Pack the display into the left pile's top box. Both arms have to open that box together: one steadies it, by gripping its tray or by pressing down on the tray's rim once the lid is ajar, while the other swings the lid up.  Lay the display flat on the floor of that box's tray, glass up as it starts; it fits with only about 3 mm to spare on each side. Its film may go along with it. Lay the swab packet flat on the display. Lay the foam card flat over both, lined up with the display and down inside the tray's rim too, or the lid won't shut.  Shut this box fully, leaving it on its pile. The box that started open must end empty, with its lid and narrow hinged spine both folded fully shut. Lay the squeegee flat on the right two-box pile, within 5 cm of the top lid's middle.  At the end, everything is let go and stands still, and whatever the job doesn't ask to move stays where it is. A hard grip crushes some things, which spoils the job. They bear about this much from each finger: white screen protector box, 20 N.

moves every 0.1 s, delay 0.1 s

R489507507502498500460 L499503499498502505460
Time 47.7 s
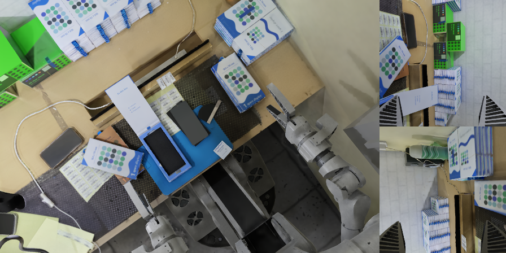C582 R562785313449537578517593467119e619788170 L457782241447536577482407531119e550789116

R477514514503496500460 L499505499496503509460
R471516517504495499460e516516525 L499510498495504511460e485486468
R480508512503497499460e523512520 L500507499497503507460e482488471
R482510513503497499460 L500509497495502507460
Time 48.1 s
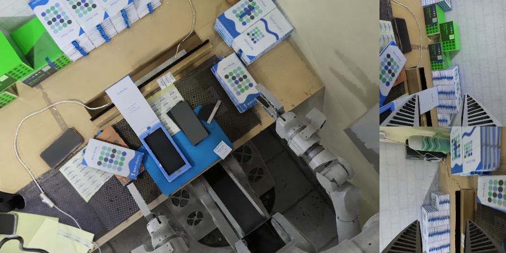C582 R554790317446535577519594470055e621791176 L456783240446532578494406535054e548786109

R476513516504496500460 L499507497495503510484
R471516518505495500473 L500509498495505511500
R481509511503497499493e503508516 L500508499496503507500
R480509510503497499500e502507516 L500508499496503507500
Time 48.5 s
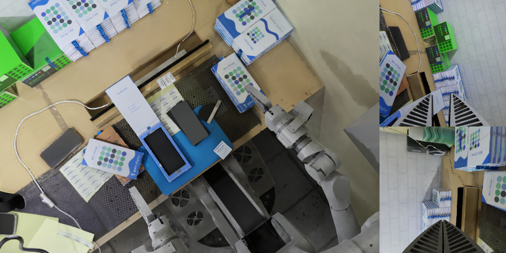C582 R546795323442532575521595476000e623795183 L455785239445530578507409540025e545782102

R475513513504496499500 L500507499496504511500
R471515514504495500500 L500510498495504512500
R468513510505495499500 L500512498494504511500
R466513507505495499500 L500512498494505512500e489488485
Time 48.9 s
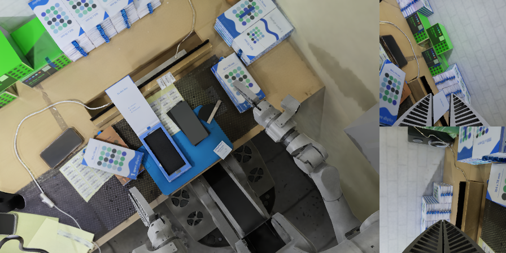C582 R536801328439529574523596481000e623798189 L454787239445526579523413544025e544778098

R471510505504495499500 L500509498495504511500e490489486
R471510501503494498500 L499510497494504512500
R467510498503494497500 L499510498494505513500
R473507498503495497500 L499509498495504510500
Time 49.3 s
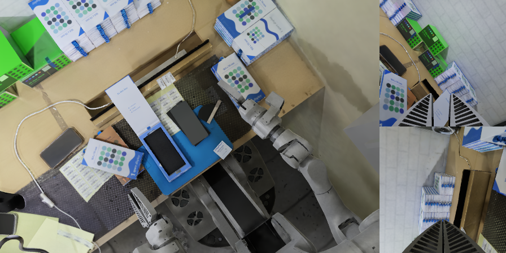C582 R524806329434527570526596487000e620800195 L454790238445522581541423549025e540775093

R473506495503495497500 L499509498495504511500
R468508491503494497500 L498509498495504513500
R473506492502495498500 L499509498496503510500
R473505492502495497500 L500508499496504511500
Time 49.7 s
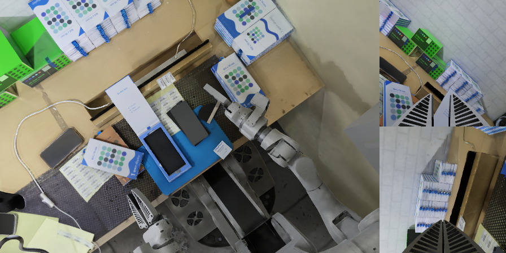C582 R513810326430528566531595492000e617801199 L453794237446519582555434551025e538772090

R468506488503494497500 L499509499494505513500
R473505490502495497500 L499509499495504510500
R474505490502495497500 L499508499495503511500
R470507488503494496500 L499509499493503514500
